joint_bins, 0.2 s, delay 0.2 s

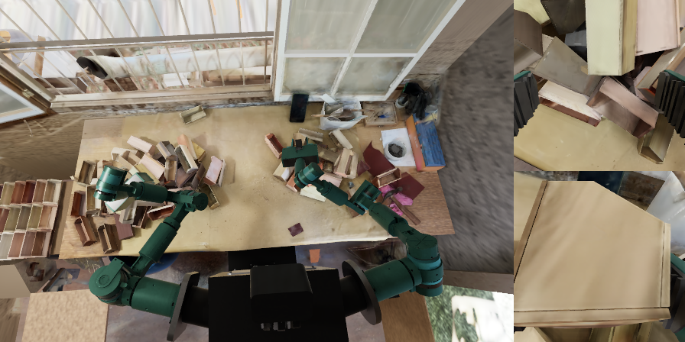R joints -57 84 51 -99 -24 95 40, 567 -193 131, 81 -18 -57, -3 -97 26, 55. L joints 17 104 -121 -120 76 141 23, 359 476 212, 31 2 -95, 64 -74 19, 80. Camera 66 38 1250, 31 -2 -95, -6 -100 0

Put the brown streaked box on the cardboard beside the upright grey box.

138 135 132 132 145 120 116 45 128 128 128 128 128 128 128 255
